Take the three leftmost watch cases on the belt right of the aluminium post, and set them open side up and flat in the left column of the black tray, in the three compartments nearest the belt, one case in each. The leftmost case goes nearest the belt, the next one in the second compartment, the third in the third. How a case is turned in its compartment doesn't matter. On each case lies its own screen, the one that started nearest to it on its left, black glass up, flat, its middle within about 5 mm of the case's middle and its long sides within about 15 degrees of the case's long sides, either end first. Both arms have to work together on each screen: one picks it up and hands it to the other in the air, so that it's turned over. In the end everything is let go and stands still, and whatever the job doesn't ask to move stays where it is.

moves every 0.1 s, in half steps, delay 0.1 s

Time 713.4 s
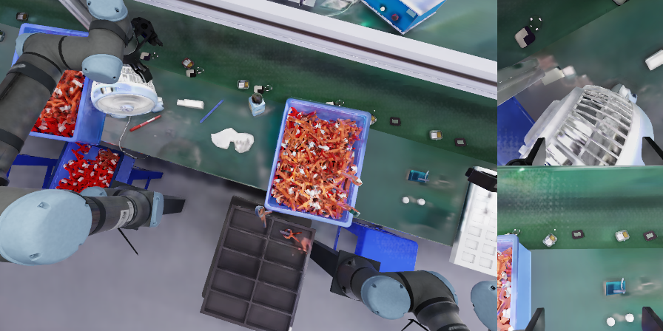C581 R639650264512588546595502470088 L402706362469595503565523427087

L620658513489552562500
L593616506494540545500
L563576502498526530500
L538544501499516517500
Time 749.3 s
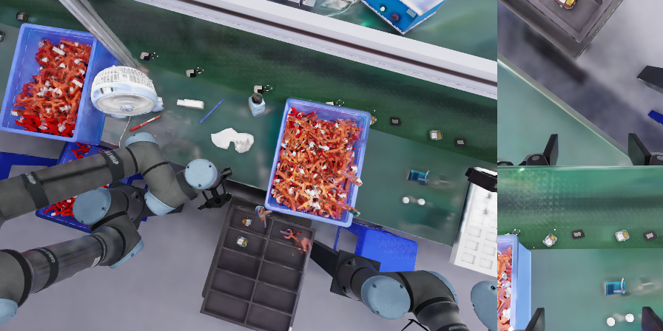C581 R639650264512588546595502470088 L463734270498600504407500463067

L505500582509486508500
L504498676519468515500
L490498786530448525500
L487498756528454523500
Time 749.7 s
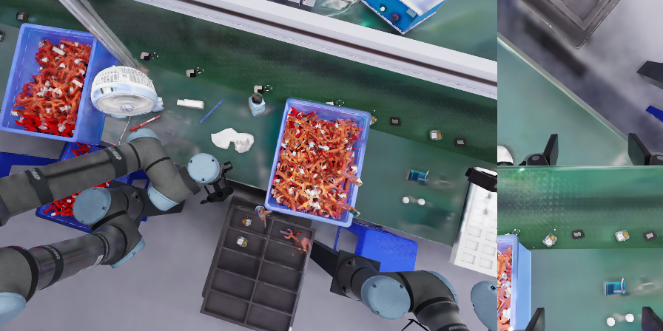C581 R639650264512588546595502470088 L464734283493599509410498456067

L453500832534440532500
L456502755526454524500
L407506831532438532500
L419506757524452526500
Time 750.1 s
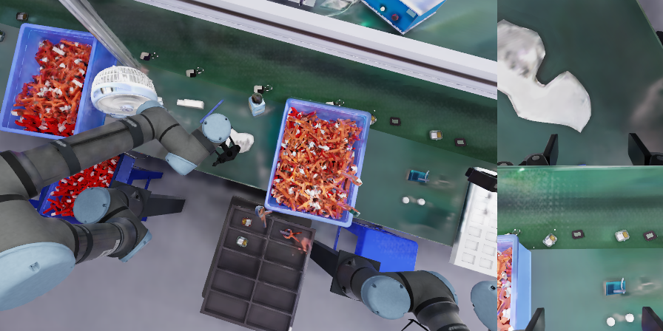C581 R639650264512588546595502470088 L459734318479596518423495436067

L435504692518464520500
L380510754525452528500
L401510698519462524500
L324518783527444536500
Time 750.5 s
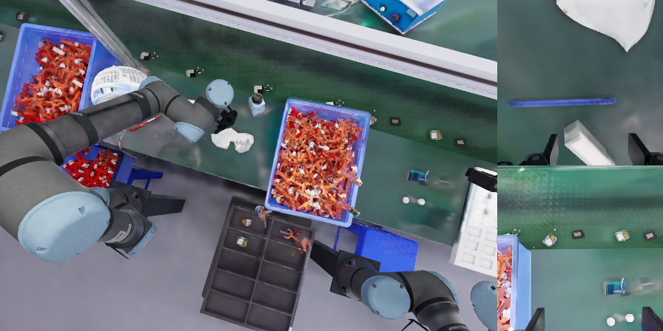C581 R639650264512588546595502470088 L448734347465591521437494422067

L353516724521456529500
L384512667517466522500
L324520704519456530500
L360516655515466523500
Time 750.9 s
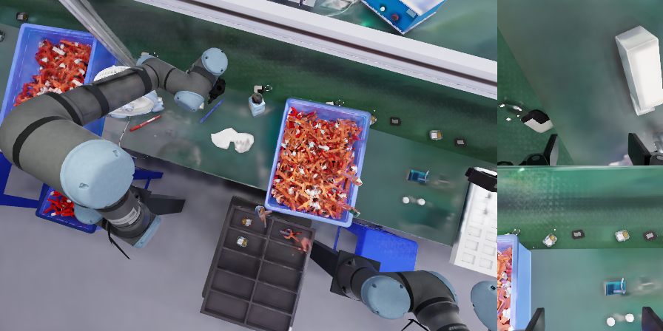C581 R639650264512588546595502470088 L431736373451584521453495412067

L288524702520452534500
L330520654516464527500
L288526666518458532500
L337522620512468526500
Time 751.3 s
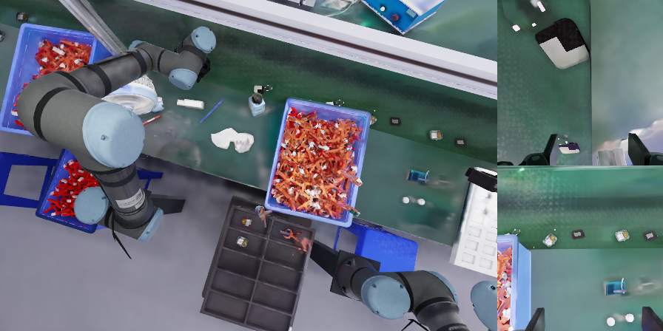C581 R639650264512588546595502470088 L409738394438576517470497405067

L325524616512468526500
L352520591509472522500
L390516565506480515500
L429512542505488511500
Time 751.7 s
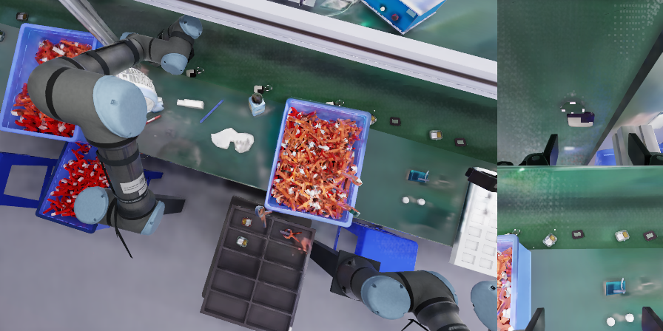C581 R639650264512588546595502470088 L389741407428569512483499402067

L463508523502494506500
L483504513
L494504508
L497502505
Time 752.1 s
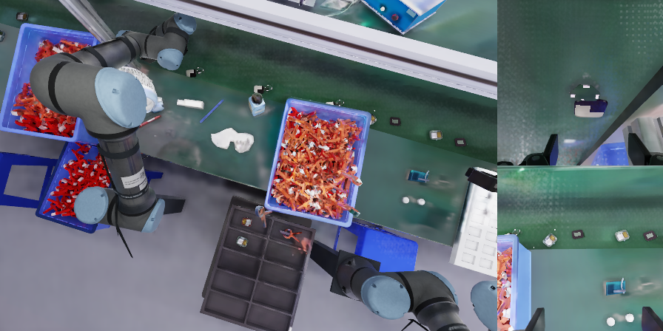C581 R639650264512588546595502470088 L384741410427567511485500401067

L499502502
L501502502
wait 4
R498506507499500502500
R495526526496502509500
R491556555491504519500
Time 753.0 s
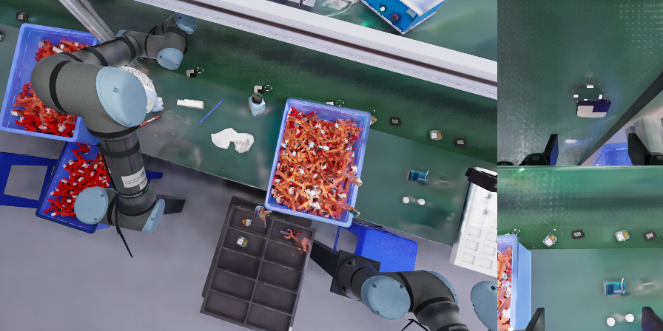C581 R639651264512588546595502470088 L384742410426567510485499401067

R490592586484506532500
R494632614480510545500
R504670634477512557500
R517702643478516567500
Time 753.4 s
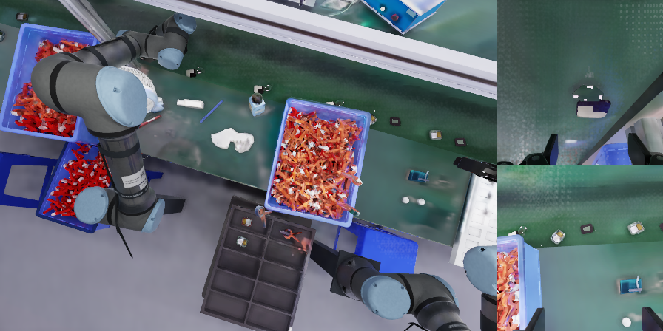C581 R637662275500592540593514467088 L384742410426567511485499401067

R520666611483514555500
R533682605486518560500
R548696594488520566500
R563716588490524574500
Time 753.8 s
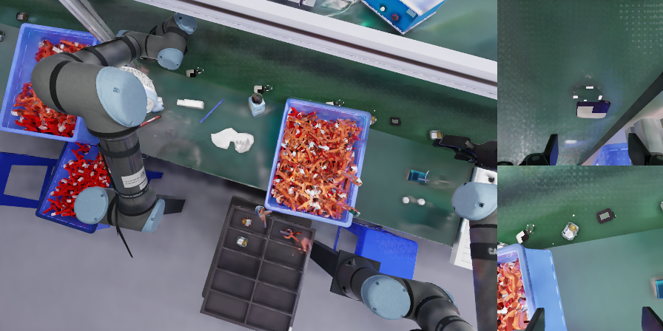C581 R640684290479592533585534459088 L384742410426567510485499401067

R574728576494528579500
R581720556498530578500
R577700536502530570500
R568666518503526560500
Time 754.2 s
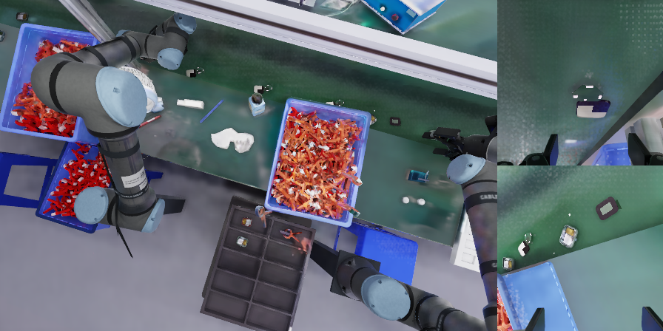C581 R649711299455582535565557449088 L384742410426567511485499401067

R552622508504520543500
R534580501502514529500
R520546498503508516500
R510524499500504508500
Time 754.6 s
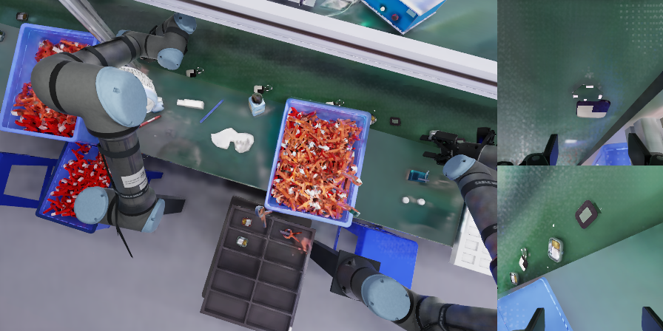C581 R654725300444573540550567445088 L384742410426567511485499401067

R506512498
R502506499
R502504499
hold
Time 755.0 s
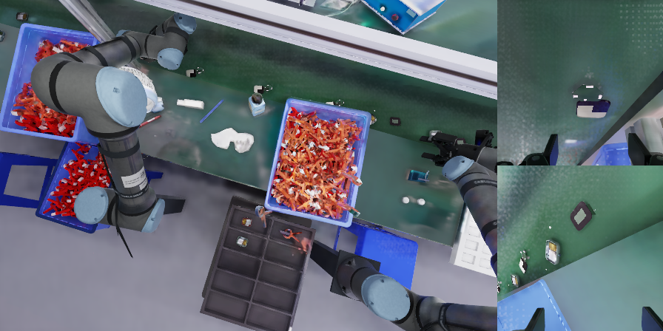C581 R655726300444572540548568445088 L384742410426567511485499401067

hold
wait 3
R495502510498498501500
R479508535493492498500
R454520572482484495500
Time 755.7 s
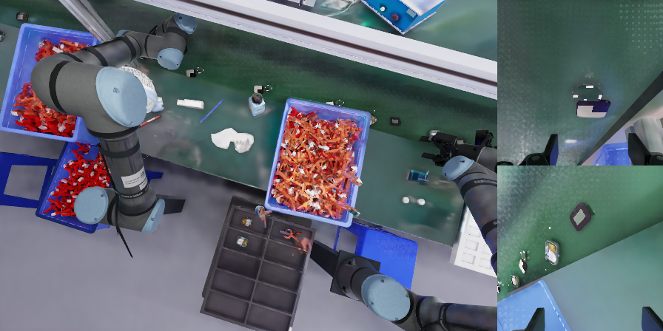C581 R655726301443572540548568445088 L384742410426567511485499401067

R419534613470474490500
R377544650460464485500
R333554676452456477500
R356544642461462480500
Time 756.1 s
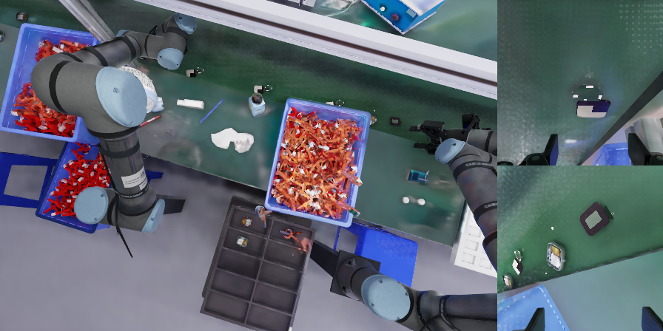C581 R645730315443579523558559443088 L384742410426567511485499401067

R320546646457458475500
R285546642457452467500
R320536611465460473500
R284538609463454465500
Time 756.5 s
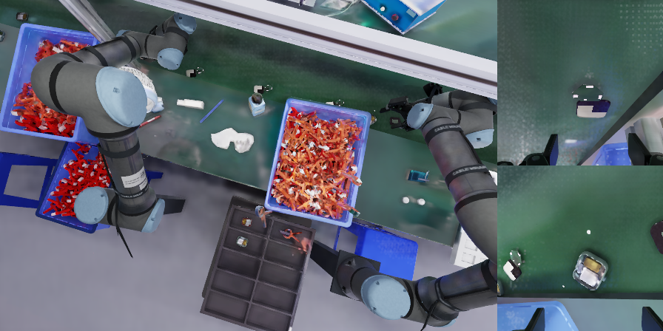C581 R623736333450587499573541446088 L384742410426567511485499401067

R257538596464450461500
R300530573472460467500
R279528563472456462500
R272524546476454461500
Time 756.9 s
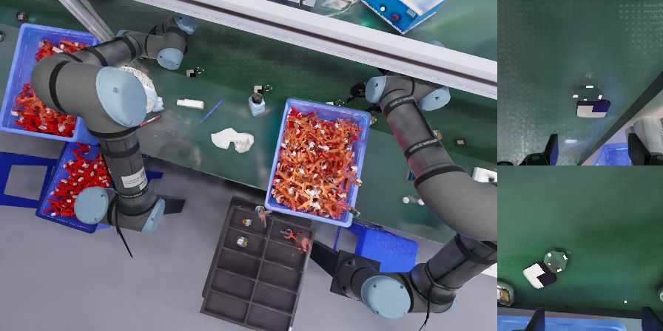C581 R597740344465591478587523457088 L384742410426567511485499401067

R268520534478454461500
R287518520483456463500
R332512511487466470500
R388508503492478479500
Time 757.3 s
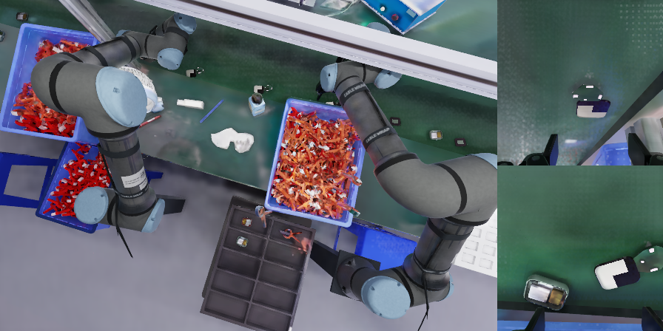C581 R571742349485593466596506472088 L384742410426567511485499401067

R434506501494486487500
R466504499498494492500
R483502499
R491502498
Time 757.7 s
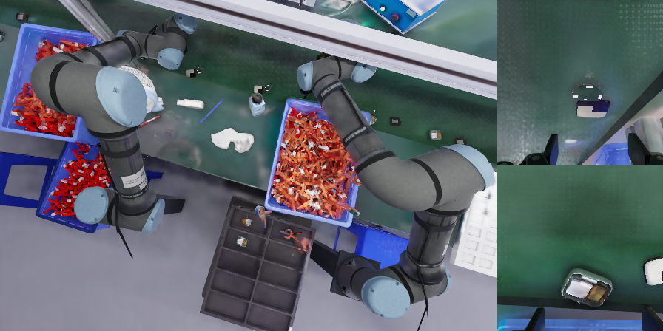C581 R564743349491593463597500478088 L384742410426567511485499401067

R496502499
hold
hold
hold
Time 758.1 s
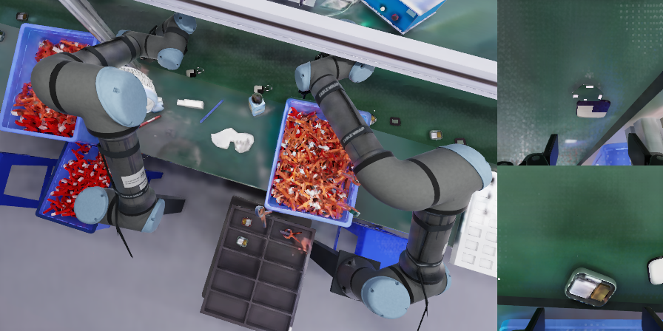C581 R563743349492593463597499478088 L384742410426567511485499401067

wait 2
R500512500501500502483
R500524500501502502483
R498534501501502502483
R498542499
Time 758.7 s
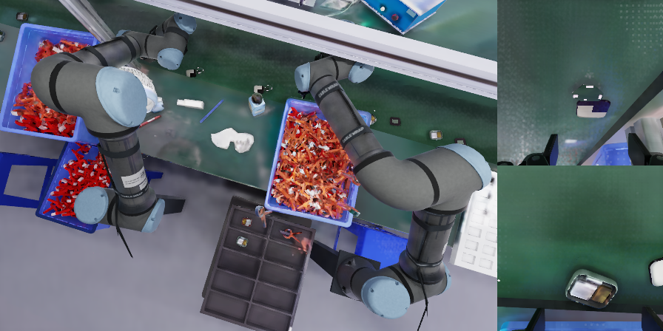C581 R563744349492593464597500478073 L384742410426567511485499401067

R498540499500504500500
R499534498
R500528500
R500520500
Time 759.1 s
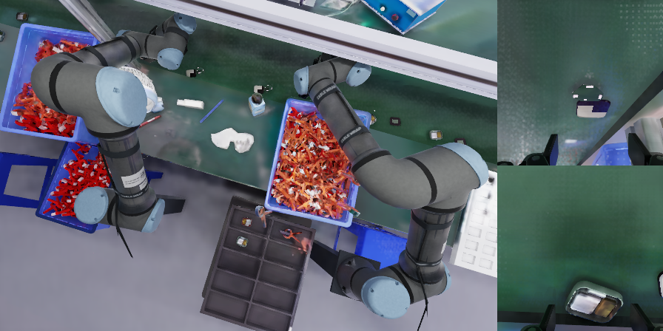C581 R562749349491593464597500476071 L384742410426567511485499401067

R500512500
R500506500
hold
R500502500498500501460
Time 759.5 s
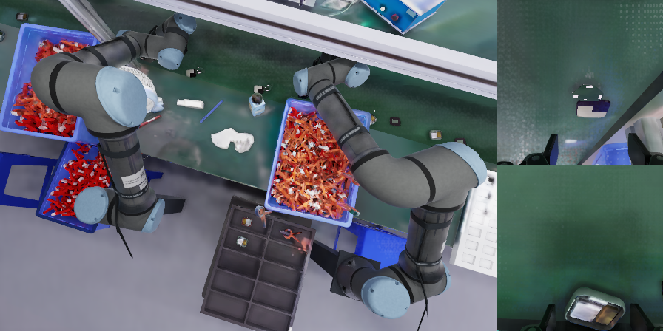C581 R562750349491593464597500476071 L384742410426567511485499401067

R502500499498500501460
R502500499500500500460
hold
R500498500500500500460
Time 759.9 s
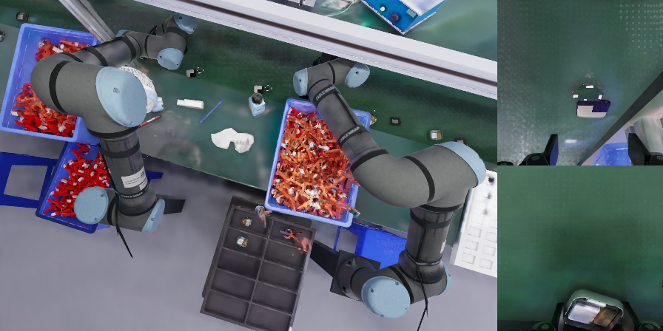C581 R562751349491593463597500476055 L384742410426567511485499401067

R500498500500500500460
R502494506500500500460
R503492510
R504472513
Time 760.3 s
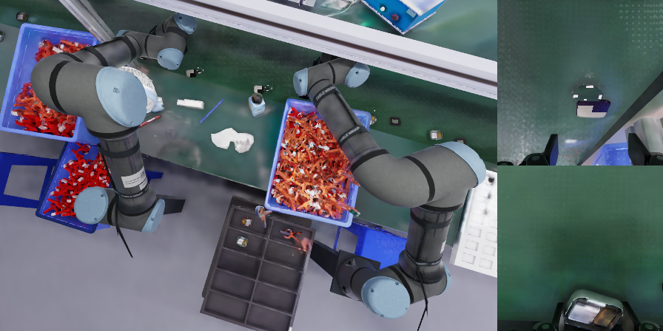C581 R563750349491593463597500476055 L384742410426567511485499401067

R504458513
R509462516507496488490
R514470519515494473490
R512474526524490462490
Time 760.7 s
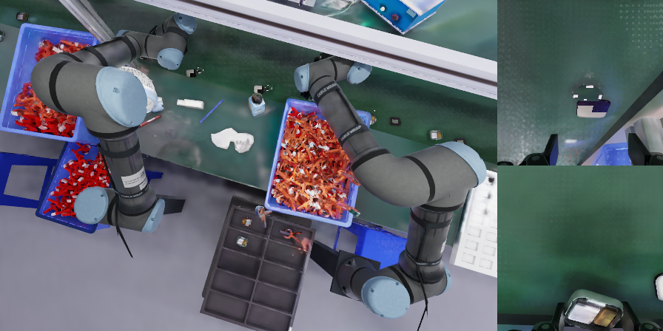C581 R564747351494593464597498476055 L384742410426567511485499401067

R507474531531486456490
R500472535535482454490
R491468540538480453490
R479460542541478455490
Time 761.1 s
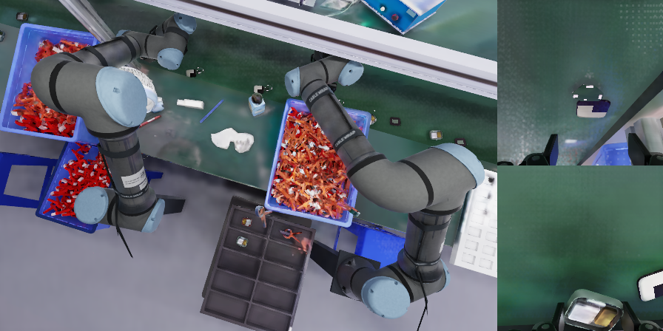C581 R565744354513596476597482481055 L384742410426567511485499401067

R469454544542476459490
R457446544545476460490
R448440542546474464490
R436432539546472466490
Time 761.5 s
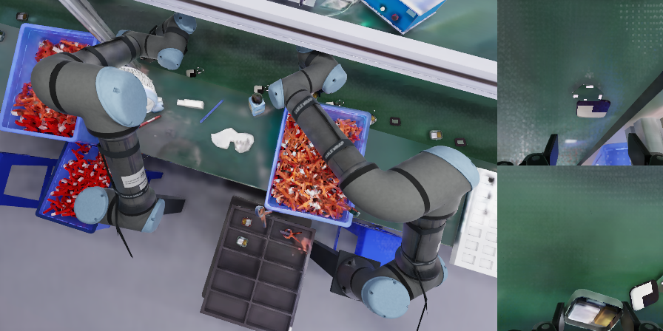C581 R561739359532595495594468487055 L384742410426567511485499401067

R427426536547470468490
R415418531547468470490
R407412525548468471490
R397406518548466473490
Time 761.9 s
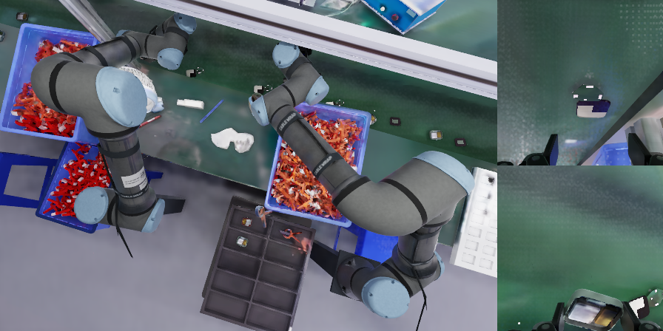C581 R553731364543588518590457491055 L384742410426567511485499401067

R391400511549466475490
R384394501550466477490
R377390492550464477490
R373384479550464479490
